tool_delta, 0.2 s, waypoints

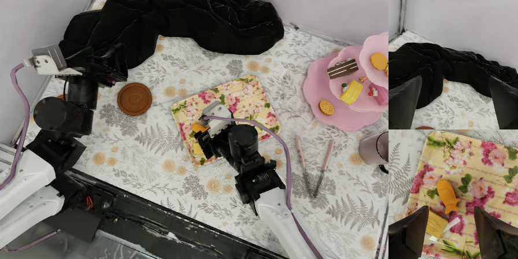R 41 686 141, -50 56 66, 80 0 60, 59. L -205 507 293, 11 -10 99, 91 -39 -14, 86. Camera 765, 0 98 21, 100 0 0

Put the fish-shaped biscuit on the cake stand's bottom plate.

R501497500501501500500 L500500500
